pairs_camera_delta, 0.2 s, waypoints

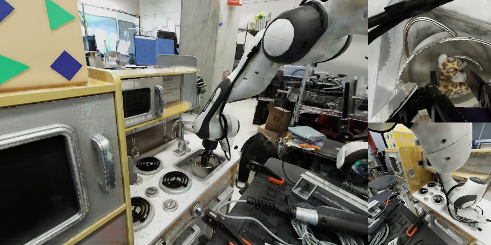R 105 215 912, -14 89 43, -38 35 -86, 47. Camera 495, 5 -93 -36

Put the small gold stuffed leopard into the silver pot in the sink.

position x=-5 y=-1 z=+4 rotation rx=+0.9 ry=+0.7 rz=+1.3 grip=+5
